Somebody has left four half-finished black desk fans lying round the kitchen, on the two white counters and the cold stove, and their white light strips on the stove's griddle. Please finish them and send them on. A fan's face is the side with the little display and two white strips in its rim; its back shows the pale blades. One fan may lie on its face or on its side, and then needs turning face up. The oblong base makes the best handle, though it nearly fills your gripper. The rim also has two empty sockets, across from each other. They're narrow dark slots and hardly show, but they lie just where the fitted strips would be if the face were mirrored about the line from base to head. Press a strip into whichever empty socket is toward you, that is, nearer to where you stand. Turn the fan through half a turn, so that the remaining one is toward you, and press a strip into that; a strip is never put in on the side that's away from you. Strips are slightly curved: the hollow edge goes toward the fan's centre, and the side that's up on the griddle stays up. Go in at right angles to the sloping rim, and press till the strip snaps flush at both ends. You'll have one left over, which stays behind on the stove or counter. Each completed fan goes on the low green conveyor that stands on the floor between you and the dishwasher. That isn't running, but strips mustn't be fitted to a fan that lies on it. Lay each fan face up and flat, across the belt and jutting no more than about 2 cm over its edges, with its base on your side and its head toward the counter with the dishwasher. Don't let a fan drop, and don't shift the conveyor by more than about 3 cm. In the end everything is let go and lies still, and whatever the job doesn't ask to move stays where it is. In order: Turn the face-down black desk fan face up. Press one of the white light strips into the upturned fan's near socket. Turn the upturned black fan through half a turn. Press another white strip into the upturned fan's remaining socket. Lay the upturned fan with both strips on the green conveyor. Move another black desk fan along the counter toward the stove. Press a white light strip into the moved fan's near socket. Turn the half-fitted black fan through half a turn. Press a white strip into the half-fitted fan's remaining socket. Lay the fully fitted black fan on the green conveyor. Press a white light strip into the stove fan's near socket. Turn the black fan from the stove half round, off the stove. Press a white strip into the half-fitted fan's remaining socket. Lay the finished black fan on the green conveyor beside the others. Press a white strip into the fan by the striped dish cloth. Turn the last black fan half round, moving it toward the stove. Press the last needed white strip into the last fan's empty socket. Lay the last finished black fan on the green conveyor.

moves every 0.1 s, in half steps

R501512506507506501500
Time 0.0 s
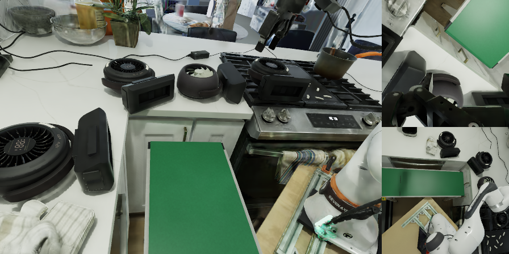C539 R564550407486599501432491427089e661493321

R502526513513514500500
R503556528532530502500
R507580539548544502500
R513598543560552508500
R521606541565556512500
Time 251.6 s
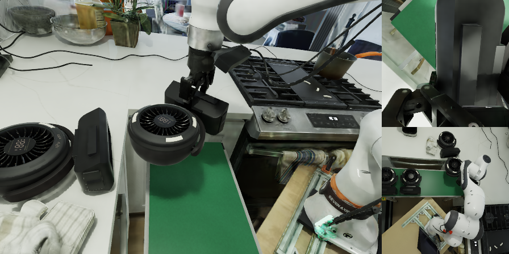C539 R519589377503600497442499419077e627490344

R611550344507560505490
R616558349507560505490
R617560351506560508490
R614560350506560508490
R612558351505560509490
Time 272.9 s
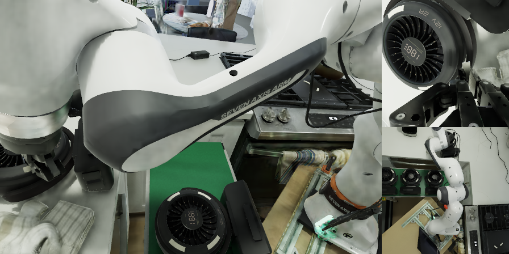C539 R442585310465591522573541445011e580517334

R459526539513498500490
R469508541510500502490
R476490532509502504490
R481476525509502504490
R484472522509500504490
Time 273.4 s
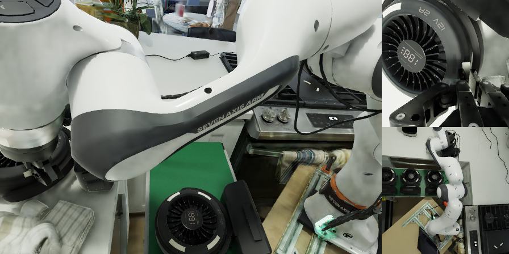C539 R439591313466591522574540446011e576521334

R487472522509500504490
R489476522509502504490
R491482518508502503490
R497488513505502502490
R501494506
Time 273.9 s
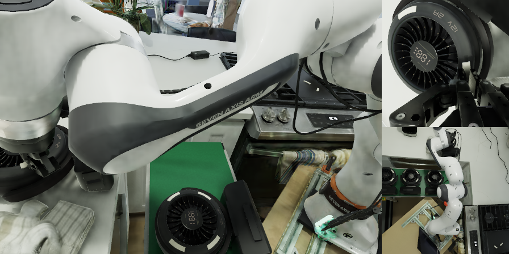C539 R437588315464590525573544447011e576521334

hold
hold
hold
hold
hold
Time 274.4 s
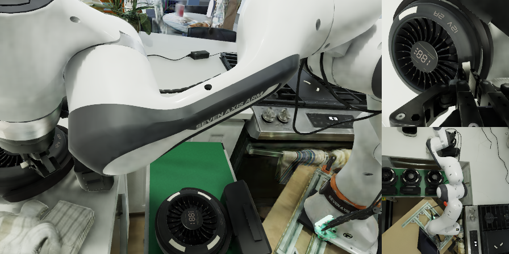C539 R438588315464590526573544448011e576521334

hold
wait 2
R502502504501502502490
R504506507505502504490
R506508508505502506490
R509512509505502506490
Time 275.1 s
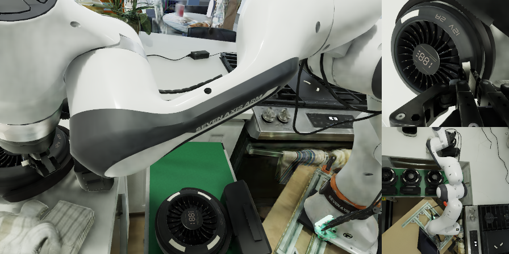C539 R437588316464589528571546447011e576521333

R507512505503500505490
R506510504
R506506504
R505502502
R506500499
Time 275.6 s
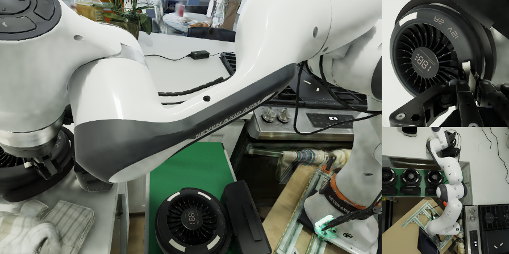C539 R437590317464588529571547447011e576521333

R506500499
R506500499
R506500499
R507500501
R507500501
R505500502
